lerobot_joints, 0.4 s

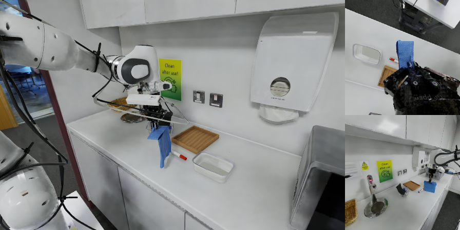R joints 0 -17 -1 -128 -1 113 -25, 472 -6 201, 4 -3 -100, -41 91 -4, 9. Camera 28 -549 569, 66 64 -41, 69 -72 -2
{"j1.pos": 0.3, "j2.pos": -17.0, "j3.pos": -0.8, "j4.pos": -127.7, "j5.pos": -0.8, "j6.pos": 113.1, "j7.pos": -24.7, "grip.pos": 10}

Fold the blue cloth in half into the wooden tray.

{"j1.pos": 3.0, "j2.pos": -16.4, "j3.pos": -3.4, "j4.pos": -125.0, "j5.pos": -1.6, "j6.pos": 112.2, "j7.pos": -47.4, "grip.pos": 0}
